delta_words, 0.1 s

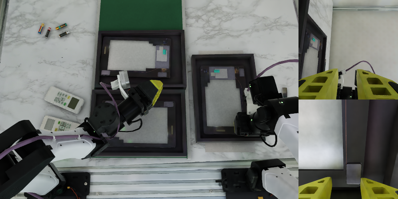R 284 817 160, 0 100 4, 100 0 -1, 32. L 11 692 260, 76 3 65, 2 -100 1, 20. Camera 856, -2 95 30, 100 3 0

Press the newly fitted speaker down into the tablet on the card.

R right 9 up 9 away 5 tipaway 0 open 1 L right 0 tipaway 0 open 1
